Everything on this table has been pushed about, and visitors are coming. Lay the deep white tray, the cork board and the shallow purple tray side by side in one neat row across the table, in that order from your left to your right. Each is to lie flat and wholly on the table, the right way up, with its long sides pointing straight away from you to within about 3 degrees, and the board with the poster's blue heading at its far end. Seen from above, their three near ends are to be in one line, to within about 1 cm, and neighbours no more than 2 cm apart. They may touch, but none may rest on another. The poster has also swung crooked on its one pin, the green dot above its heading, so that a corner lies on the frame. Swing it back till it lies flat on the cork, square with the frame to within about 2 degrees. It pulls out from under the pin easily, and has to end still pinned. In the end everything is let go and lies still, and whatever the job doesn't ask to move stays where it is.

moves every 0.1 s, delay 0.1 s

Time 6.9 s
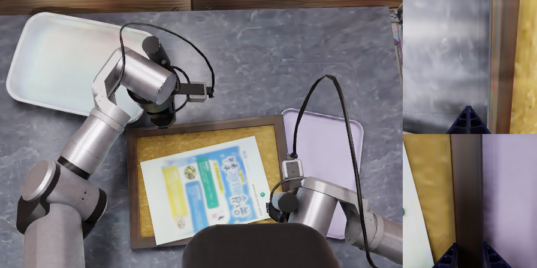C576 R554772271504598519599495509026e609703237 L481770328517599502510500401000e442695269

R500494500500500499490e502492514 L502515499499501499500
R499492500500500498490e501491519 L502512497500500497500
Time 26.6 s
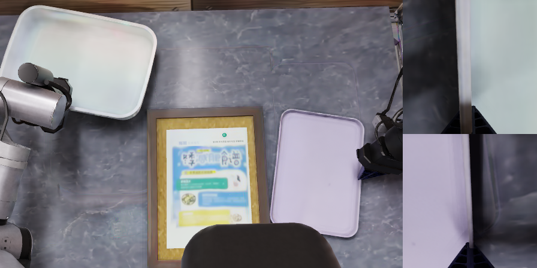C576 R599779289473594480596525486003e618682251 L419760330492595529520473594007e409696247

L499496503
L499496503
L499496503
L500497503
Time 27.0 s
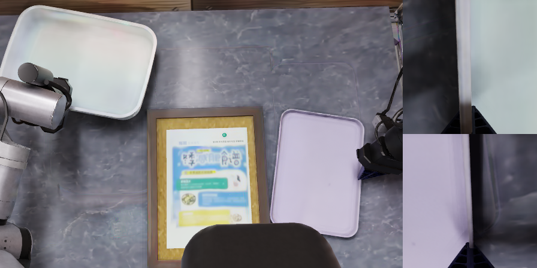C576 R599779289473594480596525486003e618682251 L419760330492595529519473594007e409696247

L500498502
L500498502
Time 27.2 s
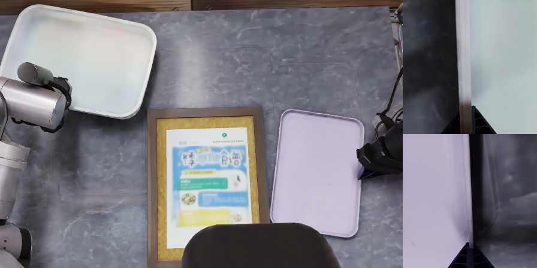C576 R599779289473594480596525486003e618682251 L419760331492595529519473594007e409696247

hold
hold
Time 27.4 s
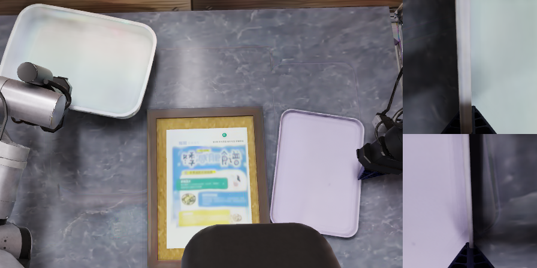C576 R599779289473594480596525486003e618682251 L419759331492595530519472594007e409696247

hold
hold
R501495498501500505499 L494500492500505500494
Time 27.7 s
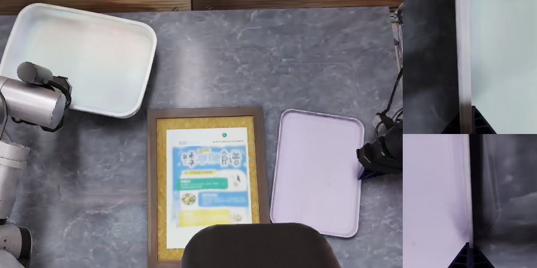C576 R599779289473594480596525486003e618682251 L419759331492595530519472594007e409695247

R501490496502499510499 L489501484501511500494
R501490486501496509499 L481502472500517501494
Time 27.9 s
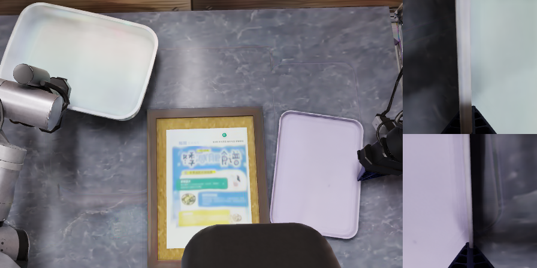C576 R599778288468593480595529487002e619682250 L418759330494595531525471593007e407695245

R498492479501493506499 L479503464499522500494
R494496473501490502499 L477502462500524500494
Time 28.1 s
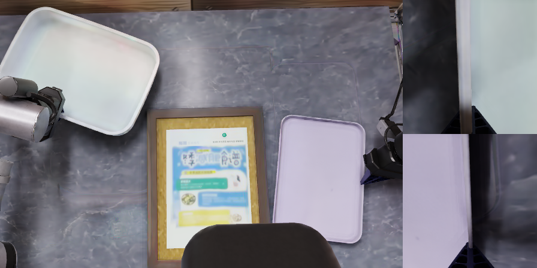C576 R600776284464591479593535491002e621681248 L414759324498595532538471588007e403693238

R493498473501489498499 L478503462500524500494
R493502482500492495499 L481503462500523500494
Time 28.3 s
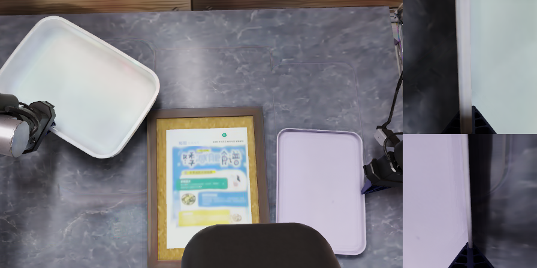C576 R599776278466591477594534498002e623679244 L410759316504595532554471579007e398691231

R494505491500496493499 L482503462499523500494
R496504499501498494499 L486504461499523500494
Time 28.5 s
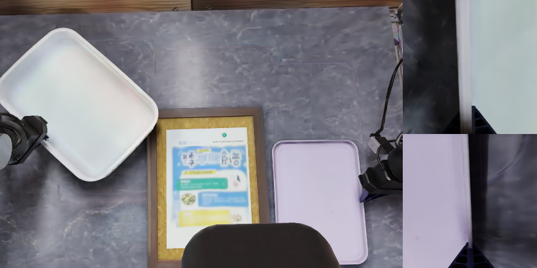C576 R598777275471592475595530502002e624678243 L407759309510595531567471568007e394688224

R497502501501499495499 L487505461500523500494
R499501502501500496499 L492506460499524500494
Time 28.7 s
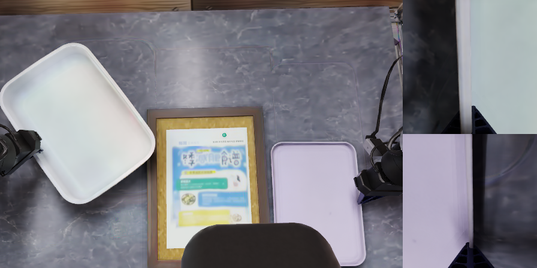C576 R597778274476594475597526503002e624678243 L404760301515595529579471555007e392685219

R499501502501500497499 L496506460499523500494
R500500503 L502506460499523500494e499497477
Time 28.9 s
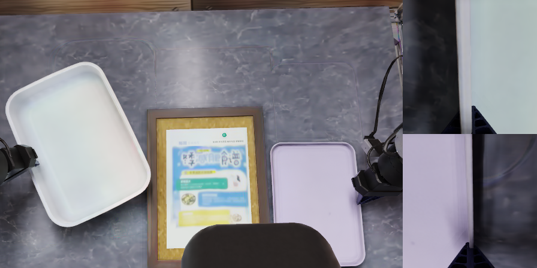C576 R597778274478594475597523503003e624678243 L403761293520595526587471539007e391683214

R500500503 L505507460499523500494e500498478
R500500503 L507509466499519499494
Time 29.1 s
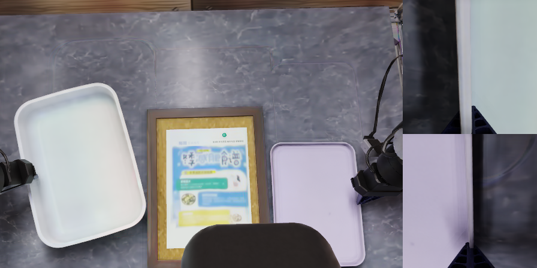C576 R597779274479594475597523503003e624678243 L404762286523595522593472523007e391682209

R500500503 L505512471499515499494
R500500503 L504515481499509500494
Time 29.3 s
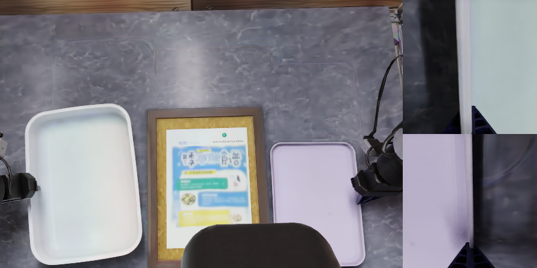C576 R597779274479594475597523503003e624678243 L405764280526595519595472510007e391681206

R500500503 L504518488499505499494
R500500503 L504517493499503499494
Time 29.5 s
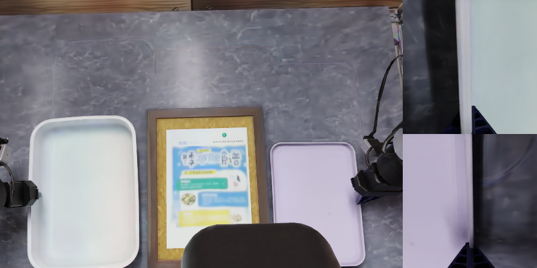C576 R597779274479594475597523503003e624678243 L405766277526595517596473505007e391682205

R500500503 L503514495
R500500503 L503509498
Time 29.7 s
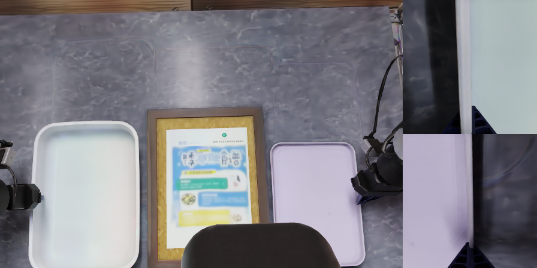C576 R597779274479594475597523503003e624678243 L405769276527595516596472503007e392683205

R500500503 L502508497
R500500503 L501506497
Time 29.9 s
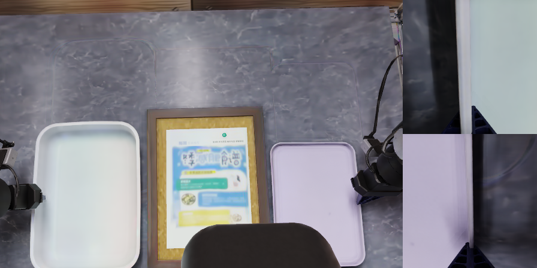C576 R597779274479594475597523503003e624678243 L406770276527595517596472503007e392684205

R500500503 L502504496
R500500503 L502503497
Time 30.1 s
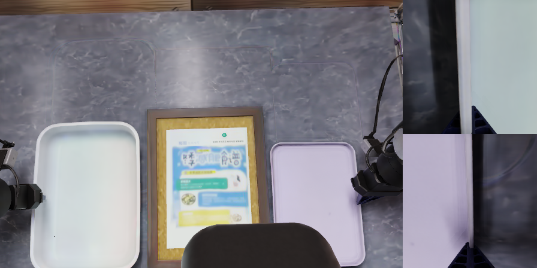C576 R597779274479594475597523503003e624678243 L405771276527595517596472503007e392684205

R500500503 L502502497
R500500503 L502502496
R500500503 L502503496
R500500503 L502502497
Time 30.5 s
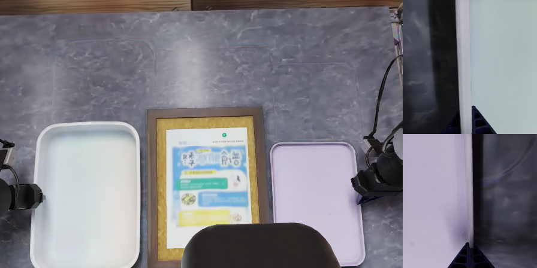C576 R597779274479594475597523503003e624678243 L406771276527595517596472503007e392684205

R500500503 L501501498
R500500503 L500501498
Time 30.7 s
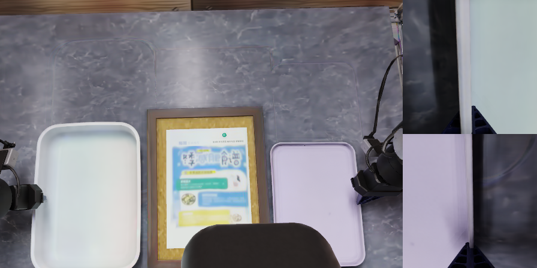C576 R597779274479594475597523503003e624678243 L406771276527595516596472503007e392684205

R500500503501500500520 L500501498499500500534
R500500503501500500520 L501501498499500500534
R499499502500500500515 L500501498499500500525
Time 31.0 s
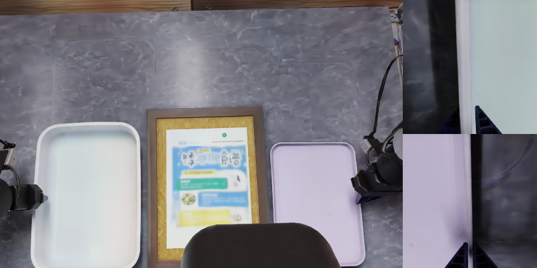C576 R597779274479595475597522503013e624678243 L406772276527595516596472504024e392684205

R499499502 L500500499500500500507
hold
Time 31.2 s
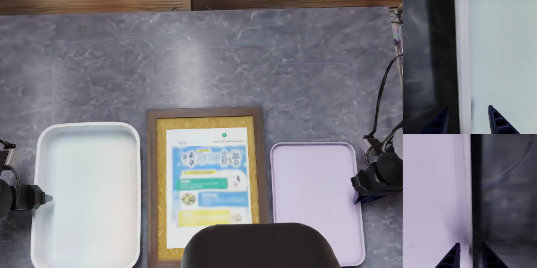C576 R597779274479595475597522503021e624678243 L406772276527595516596472504039e392684205

hold
hold
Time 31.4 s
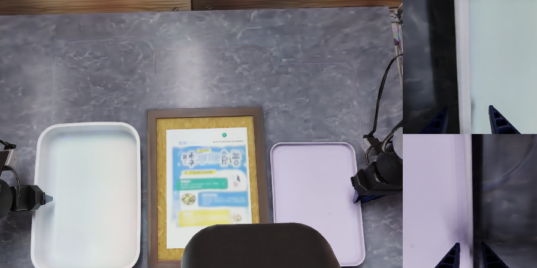C576 R597779274479595475597522503022e624678243 L406772275527595516596472504040e392684205

R501489502
R502479503
R502466510 L498487499
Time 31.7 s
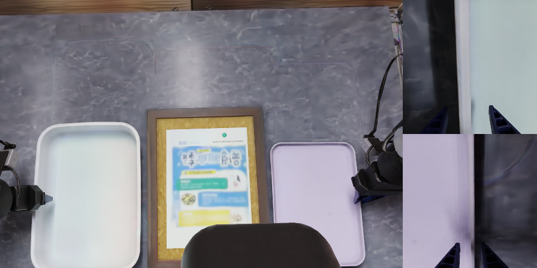C576 R597776274479594475597522503022e625677243 L406772275527595516596472504040e392684205

R500459513 L496474498
R499463516501500500538 L492457501
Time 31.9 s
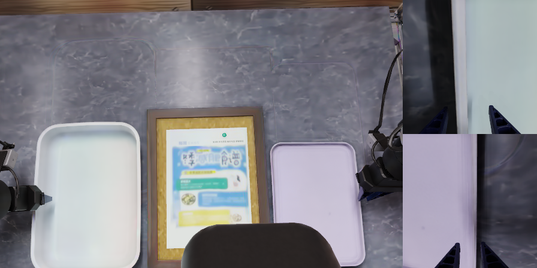C576 R598769276479594474597522503022e626673244 L406768275528595516596471504040e392682204

R498470514501500500538 L492447503
R498478511501500500525 L492450510500500501520
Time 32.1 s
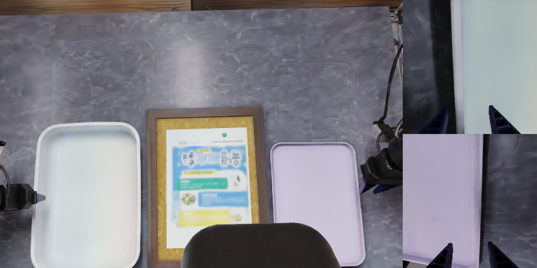C576 R597762279479594475597522503044e626670245 L405759275528595516596471504040e390678204

R499482510501500500506 L494459513500500501520
R499491505 L496470512500500500512
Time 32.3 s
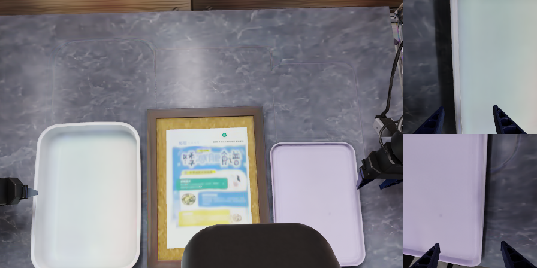C576 R597758281479595475597522503059e626668245 L403749277528595516596471504053e388673205

R500497502 L496477510
L497489505
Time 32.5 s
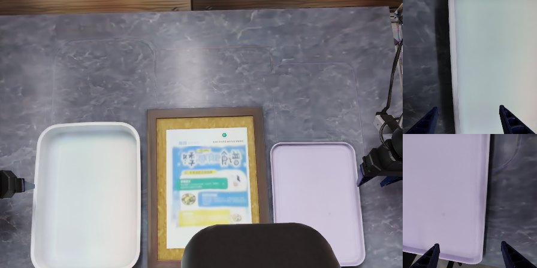C576 R597756282479595476597522503059e626668246 L403744279528595516596471504060e387670207

L498496503
hold
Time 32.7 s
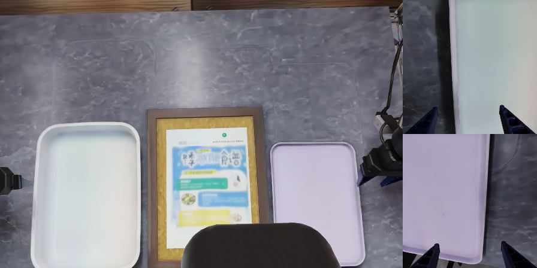C576 R597756282479595476597522503059e626668246 L402742280528595516596471504060e387670208

hold
hold
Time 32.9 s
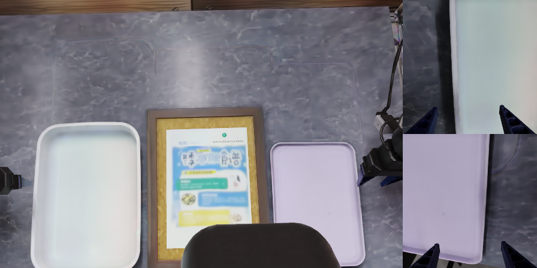C576 R597756282479595476597522503059e626667246 L402742281528595516596471504060e387670208

hold
hold
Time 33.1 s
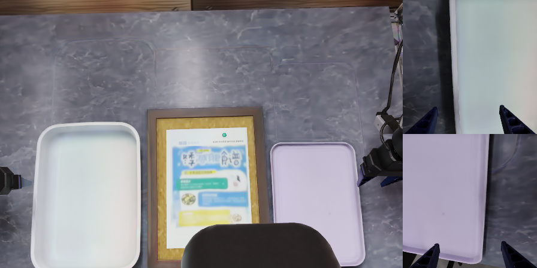C576 R597756282479595476597522503059e626667246 L402742280528595516596471504060e387670208

hold
hold
